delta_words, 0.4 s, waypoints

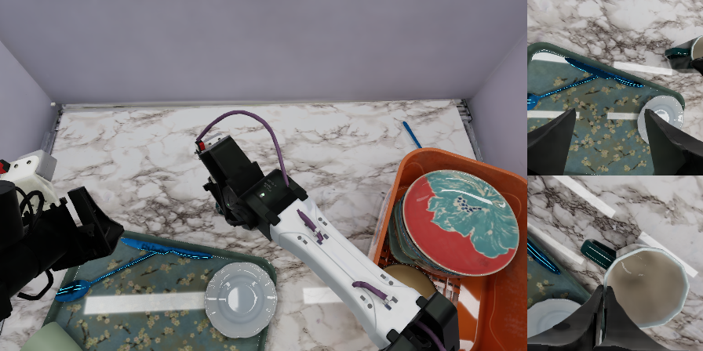R -59 646 259, -33 83 44, 81 1 59, 3. L -265 521 166, 8 71 70, 95 -27 16, 70. Camera 772, 0 89 45, 100 0 0

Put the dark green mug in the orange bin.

R right 4 up 37 near 6 tipaway 1 tipleft 1 close 3 L right 0 open 1
